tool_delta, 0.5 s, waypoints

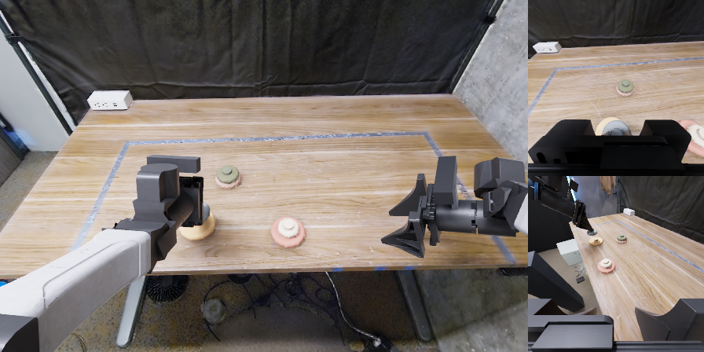R 261 505 321, -78 48 41, 47 0 88, 74. L -166 524 384, 7 54 84, 100 1 -8, 23. Camera 626, -1 73 68, 100 1 0

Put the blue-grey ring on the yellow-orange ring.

R500500500 L485492492502505498477
